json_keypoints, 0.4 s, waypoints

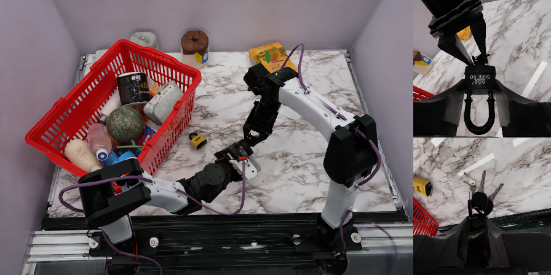R 285 -93 122, -1 12 -99, -46 -88 -10, 26. L 236 -54 125, 72 -68 -11, -64 -61 -46, 53. Camera -162 56 938, 49 -1 -87, -2 -100 0
{"right": {"points": [286.2, -106.9, 241.6, 295.7, -72.5, 124.7, 274.3, -113.2, 120.2]}, "left": {"points": [149.2, 27.7, 138.6, 212.5, -76.3, 108.4, 259.5, -31.8, 142.4]}}

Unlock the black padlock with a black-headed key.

{"right": {"points": [309.8, -201.4, 195.2, 309.0, -163.7, 80.8, 303.9, -182.5, 76.4]}, "left": {"points": [153.8, -87.4, 99.3, 250.1, -159.2, 83.4, 265.8, -131.2, 85.2]}}
